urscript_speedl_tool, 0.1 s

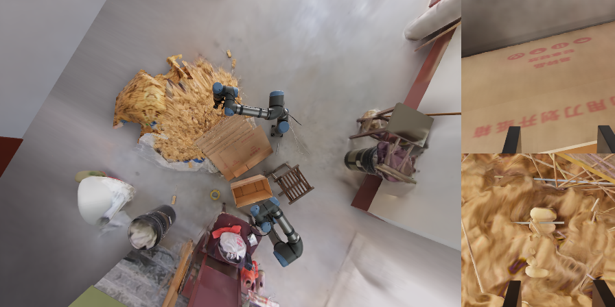R -122 1311 512, -8 99 -7, -43 -10 -90, 43. L 241 1341 -448, -5 99 16, -100 -4 -8, 46. Camera 1701, 0 100 4, 100 0 0

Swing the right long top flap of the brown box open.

speedl(in_tool([-0.025, -0.079, -0.014, 0.04, 0.01, 0.25]), a=5) # right
rq_move(128) # right
speedl(in_tool([0.000, 0.000, 0.000, 0.00, 0.00, 0.00]), a=5) # left
rq_move(122) # left
